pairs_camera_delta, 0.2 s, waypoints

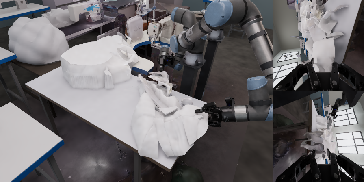R 198 -152 1482, -19 76 -62, -15 -65 -75, 46. L 318 127 946, -85 13 52, 37 84 40, 59. Camera 810, 1 -80 -61

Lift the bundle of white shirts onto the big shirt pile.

R: position x=-1 y=-2 z=-1 rotation rx=-0.6 ry=-0.6 rz=+0.0 grip=-38 | L: position x=-1 y=-4 z=-5 rotation rx=-0.2 ry=+0.4 rz=-0.5 grip=-37
